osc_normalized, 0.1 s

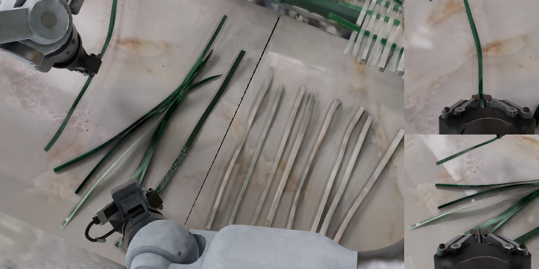R 281 167 12, 33 44 -83, 80 -60 0, 5. L 464 318 45, 17 1 -99, 2 -100 -1, 7. Camera 173 -28 956, 27 11 -96, 37 -93 0

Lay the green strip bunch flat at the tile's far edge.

[0.000, 0.000, 0.000, 0.000, 0.000, 0.000, 0.89, -0.025, 0.116, 0.001, 0.009, -0.006, -0.038, 1.00]
